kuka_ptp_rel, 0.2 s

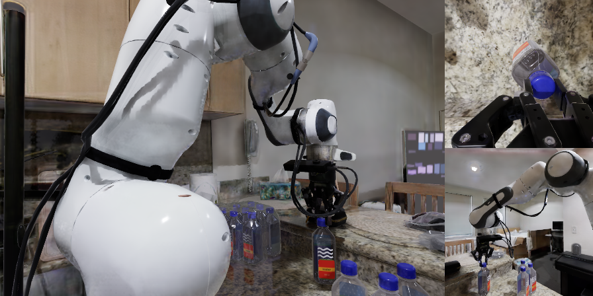R joints 8 15 6 -107 -2 122 19, 603 137 201, -2 -1 -100, 6 100 -1, 30. Camera -88 -286 415, 61 79 1, 79 -61 -3

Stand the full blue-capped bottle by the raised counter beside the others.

PTP_REL {A1 -2.22, A2 -4.48, A3 -1.71, A4 -5.84, A5 0.84, A6 1.23, A7 -4.33}
GRIP(0.0)
